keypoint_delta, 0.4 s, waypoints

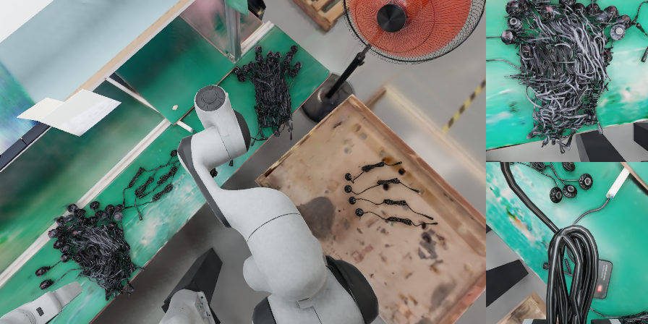R -70 777 226, 1 100 0, -3 0 100, 22. L -562 793 -309, 0 100 5, 81 -3 59, 78. Camera 1246, 0 99 16, 100 0 0

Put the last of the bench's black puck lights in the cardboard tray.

R576512491502501511499501491 L500500500500500500500500500
